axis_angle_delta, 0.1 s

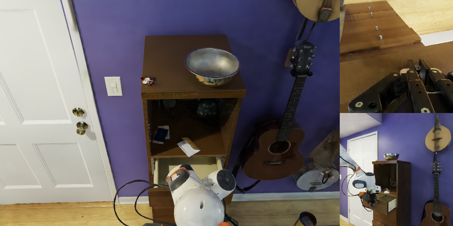R 396 -70 152, 31 27 -91, -4 96 27, 12. Camera -207 2 1199, 74 2 -68, 3 -100 0

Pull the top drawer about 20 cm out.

position: -3.2 -0.2 0.0; rotation: -0.25 0.90 0.35 1.6; gripper: 0.0
